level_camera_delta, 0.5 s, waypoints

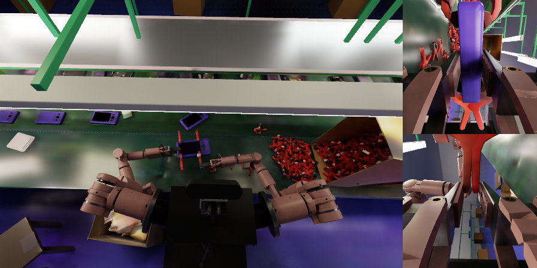R 7 1084 381, -99 0 -17, 0 100 4, 18. L -138 1085 481, 99 0 15, 0 -100 1, 22. Camera 1253, 0 88 48, 100 0 0

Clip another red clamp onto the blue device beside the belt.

R500500500500499500563 L501499500500500500478
